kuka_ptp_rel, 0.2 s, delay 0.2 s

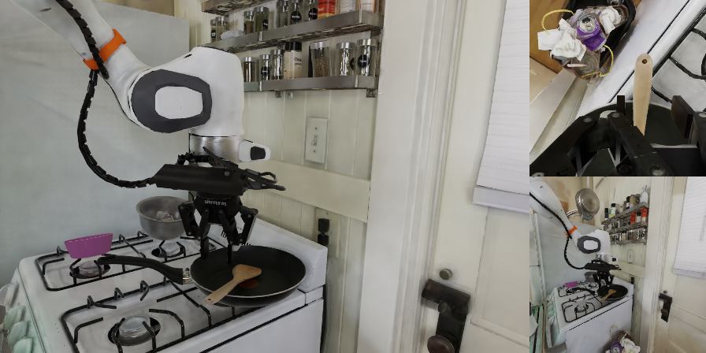R joints 9 -16 -28 -150 -8 138 -47, 407 -124 195, 4 4 -100, -57 82 1, 46. Camera 77 -629 456, 64 75 -19, 76 -65 4

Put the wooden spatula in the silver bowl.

PTP_REL {A1 -0.09, A2 -0.08, A3 0.13, A4 0.01, A5 -0.14, A6 -0.15, A7 0.07}
GRIP(45.6)
